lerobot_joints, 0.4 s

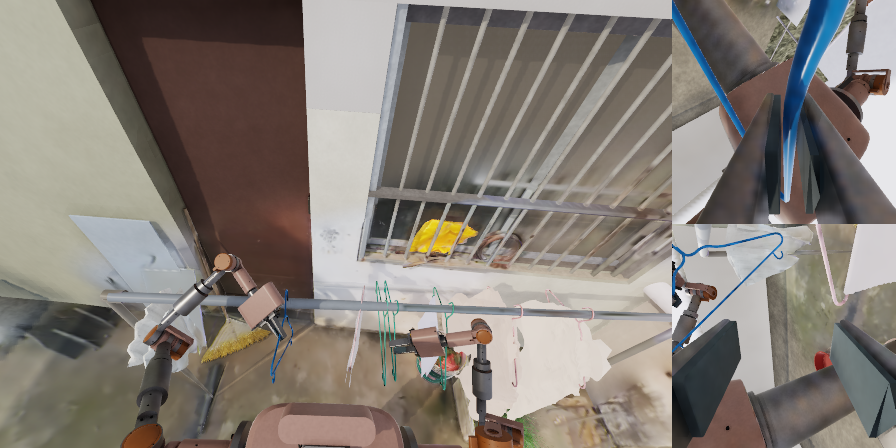R joints 122 -60 -86 -104 101 105 48, 339 -240 1478, 2 89 -45, -7 -44 -89, 47. L joints -146 -65 136 -94 -129 97 -76, 326 148 1580, -69 -63 -34, 36 -72 60, 7. Camera -49 -1 2470, 71 -2 -71, 1 -100 4
{"right_j1.pos": 121.7, "right_j2.pos": -59.9, "right_j3.pos": -85.6, "right_j4.pos": -104.2, "right_j5.pos": 100.9, "right_j6.pos": 104.8, "right_j7.pos": 47.7, "right_grip.pos": 60, "left_j1.pos": -146.1, "left_j2.pos": -65.4, "left_j3.pos": 136.2, "left_j4.pos": -93.7, "left_j5.pos": -128.8, "left_j6.pos": 96.6, "left_j7.pos": -75.6, "left_grip.pos": 8}

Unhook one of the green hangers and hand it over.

{"right_j1.pos": 112.3, "right_j2.pos": -54.9, "right_j3.pos": -83.3, "right_j4.pos": -108.9, "right_j5.pos": 92.8, "right_j6.pos": 103.4, "right_j7.pos": 28.4, "right_grip.pos": 59, "left_j1.pos": -146.1, "left_j2.pos": -65.4, "left_j3.pos": 136.2, "left_j4.pos": -93.7, "left_j5.pos": -128.8, "left_j6.pos": 96.6, "left_j7.pos": -75.6, "left_grip.pos": 0}
